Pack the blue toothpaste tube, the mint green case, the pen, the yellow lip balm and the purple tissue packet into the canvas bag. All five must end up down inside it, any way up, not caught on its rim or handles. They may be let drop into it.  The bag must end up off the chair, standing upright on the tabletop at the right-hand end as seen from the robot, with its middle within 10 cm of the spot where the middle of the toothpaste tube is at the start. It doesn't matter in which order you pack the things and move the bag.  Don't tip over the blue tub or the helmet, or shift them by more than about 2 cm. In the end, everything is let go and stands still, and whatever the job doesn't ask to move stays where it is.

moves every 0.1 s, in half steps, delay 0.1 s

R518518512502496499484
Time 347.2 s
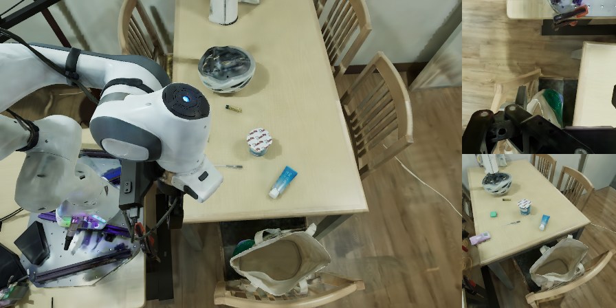C563 R465673301478596484484513598088e363594328

R538536524504490499484
R555552536505486496487
R565562545506484498500
R568564546507484497500
R569564548507482497500
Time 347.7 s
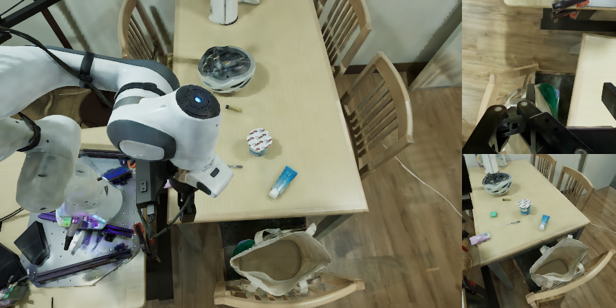C563 R472680305480597484479512597072e367593328

R568562546507482497500
R568560546507482497500
R569560548507482497500
R571560547509482496500
R571558547509482496500
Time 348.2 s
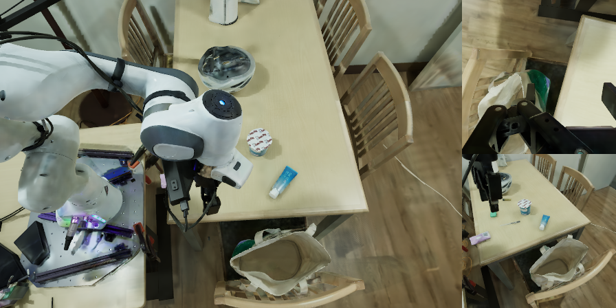C563 R483691312483597485469509595072e379591327

R572558546509482496500
R574556546507484497500
R577554547507484497500
R580554548507484497500
R580556548507482497500
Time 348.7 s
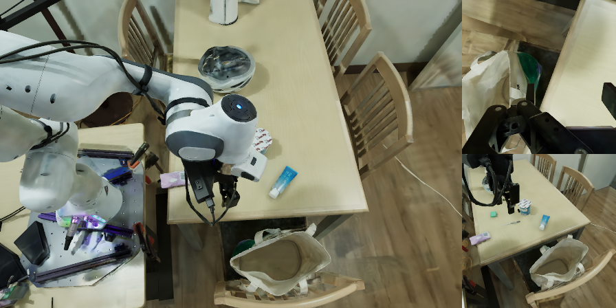C563 R493703320487598487460507591072e391591328

R580556548509482496500
R580558548509482496500
R580558548509482496500
R581558547507482497500
R581558547507482497500
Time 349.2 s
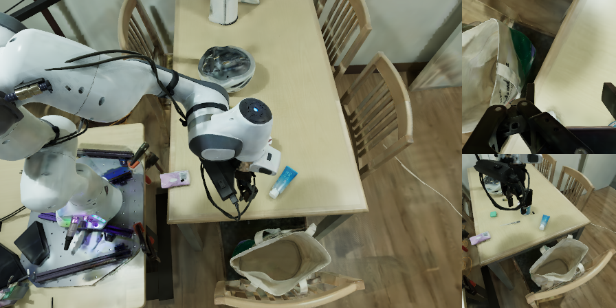C563 R505714328490599489450505587072e405593331

R581558547507484497500
R581558547507484497500
R581558547509484494500
R582560549509482494500
R580560548509482494500
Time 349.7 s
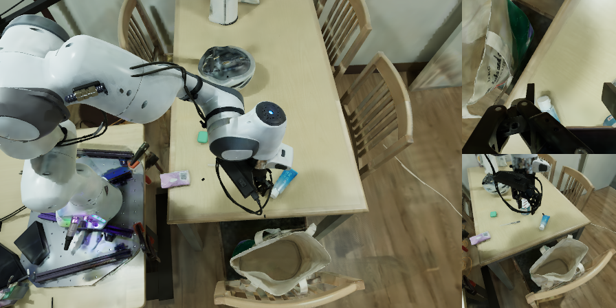C563 R516725335493599491442503582072e419597334

R580562548509482496500
R580562548509482496500
R580564548509482496500
R581564547509482494500
R579566546509484494500
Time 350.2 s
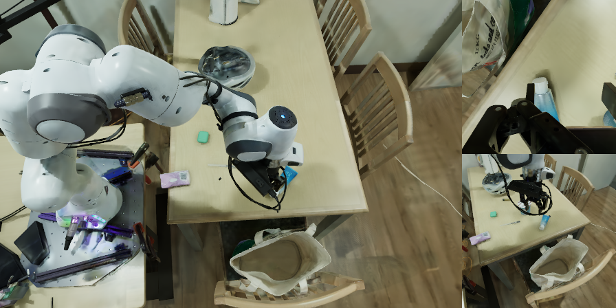C563 R527736342495600494434501575072e432604336

R578568544509484494500
R575570543509484496500
R575572541509482496500
R559552530507488497500
R556548527507488495500
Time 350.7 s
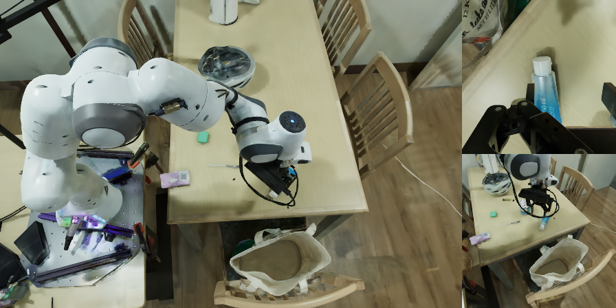C563 R537749349497600496427500568072e443613338

R550544523507490495500
R548540524509490494500
R540530519507492497500
R534528514507494497500
R529524512506496498500
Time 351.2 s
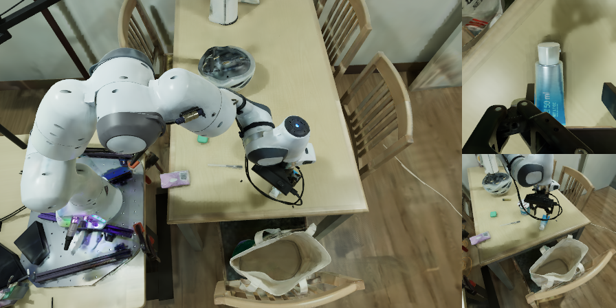C563 R542757352498600497423500564072e450621339

R526522511505498496500
R524520512505498496500
R524520512505498496500
R522518511505498496500
R522518511
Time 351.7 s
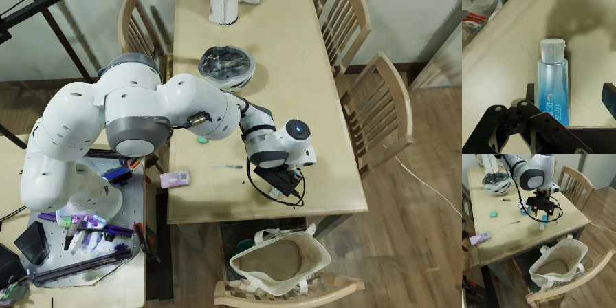C563 R544762353498600498422500563072e453624340

R522516511
R521510509
R519504510
R518498508
R516496509
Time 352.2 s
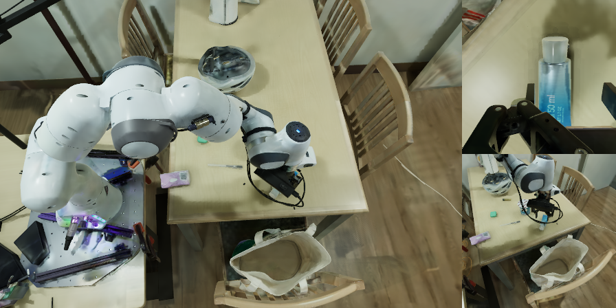C563 R544765353499600498422500563072e454626340

R516496507
R516496507
R513498506
R508500503
R505500502
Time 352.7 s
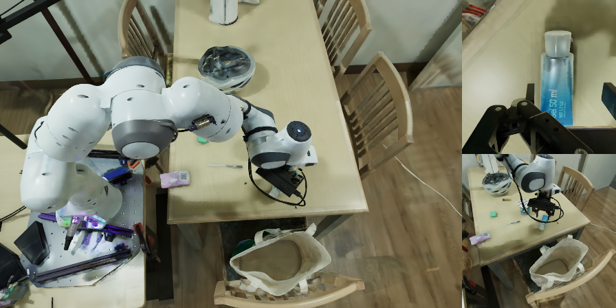C563 R546764354500600499422500563072e454626340

hold
hold
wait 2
R506526504501498502500
R516552509501496502500
R516568509
